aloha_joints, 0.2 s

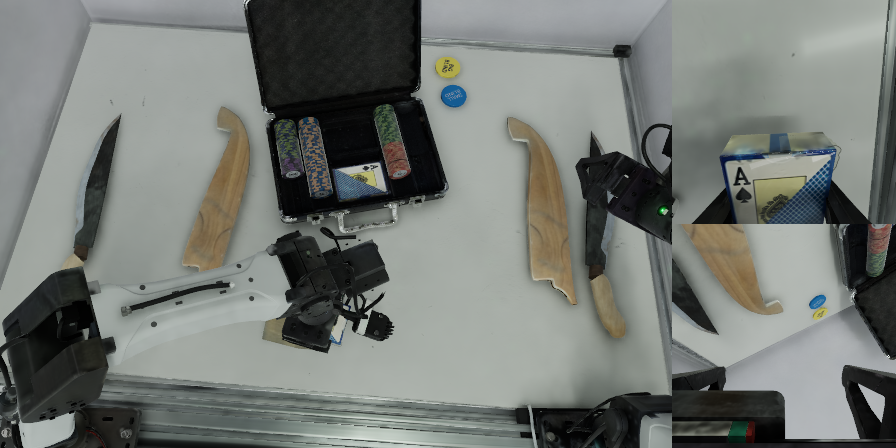R joints 2 61 52 -33 -7 28, 321 -368 226, 74 15 -66, 20 88 43, 95. L joints -66 119 91 -60 1 39, 167 31 66, 2 -4 -100, -96 28 -3, 62. Camera -5 7 851, 38 0 -92, 1 -100 0
[-1.148, 2.069, 1.593, -1.042, 0.011, 0.688, 0.65, 0.035, 1.058, 0.907, -0.572, -0.119, 0.489, 1.00]

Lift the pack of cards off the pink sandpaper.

[-1.155, 2.320, 2.023, -1.253, 0.014, 0.675, 0.54, 0.035, 1.058, 0.907, -0.572, -0.119, 0.489, 1.00]
